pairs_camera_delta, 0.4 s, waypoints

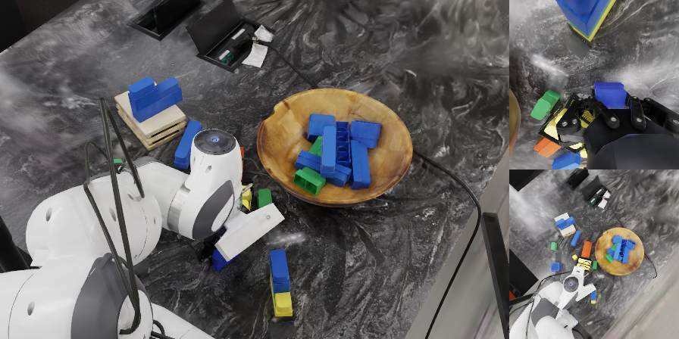R -69 171 1216, -1 64 77, -76 50 -42, 63. Camera 1070, 0 -64 -77

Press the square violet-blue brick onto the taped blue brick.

position x=-50 y=-63 z=-51 rotation rx=+0.0 ry=-13.4 rz=-16.5 grip=-40
